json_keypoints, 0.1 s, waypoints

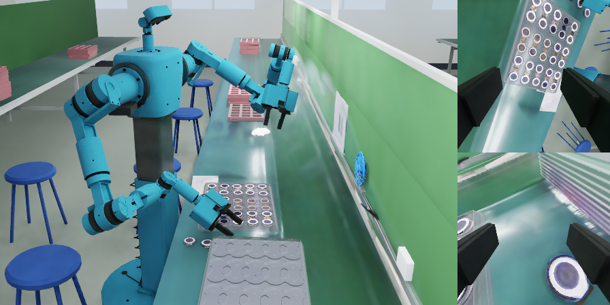R 441 -243 60, 84 2 -54, -11 -97 -21, 69. L 460 189 324, -13 -37 -92, -74 -58 34, 58. Camera 938 -1680 900, -32 88 -34, 94 34 0
{"right": {"points": [339.5, -246.0, 124.2, 445.4, -200.0, 68.9, 436.0, -286.3, 50.4]}, "left": {"points": [475.9, 233.2, 435.0, 430.6, 166.7, 337.7, 488.9, 211.9, 311.2]}}

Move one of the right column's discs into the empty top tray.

{"right": {"points": [348.4, -211.5, 134.5, 453.8, -165.9, 78.9, 444.8, -250.3, 60.5]}, "left": {"points": [475.8, 229.5, 432.8, 430.3, 163.2, 335.7, 488.5, 207.5, 309.3]}}
